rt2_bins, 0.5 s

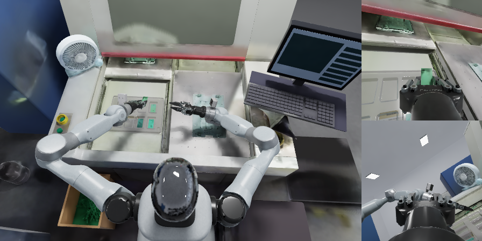R 533 49 286, -1 95 32, 84 18 -51, 55. L 652 235 134, 70 -32 -63, -21 -95 25, 33. Camera -104 -18 1301, 47 1 -88, 4 -100 1

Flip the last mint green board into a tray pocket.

0 128 128 128 128 128 128 116 149 147 93 171 149 158 255
